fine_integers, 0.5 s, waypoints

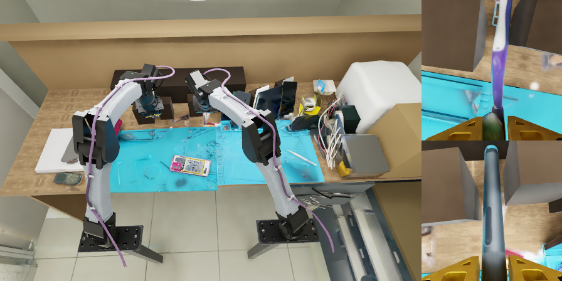R 506 -37 102, 52 -1 -85, -3 -100 0, 15. L 473 187 110, 25 4 -97, 23 -97 1, 12. Camera -143 -33 850, 54 -2 -84, -4 -100 0
50624,-3653,10236,30220,-446,8450,1543,47263,18734,10990,-30795,-3574,-4055,1189

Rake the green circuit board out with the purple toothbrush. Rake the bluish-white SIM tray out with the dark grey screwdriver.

50384,-3630,8181,30506,149,7487,0,47105,18860,8690,-30798,-3729,-2804,0
